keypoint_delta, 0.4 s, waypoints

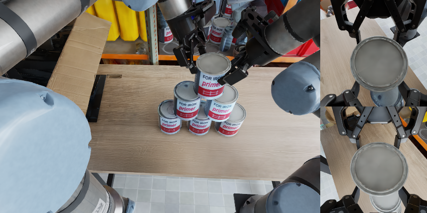R 182 428 438, -43 87 26, 52 0 86, 76. L 112 427 480, 43 87 -26, -52 0 -85, 77. Camera 754, -2 80 60, 100 3 0

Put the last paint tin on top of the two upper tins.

R495515501501498505495497498 L500516498505500504500499496
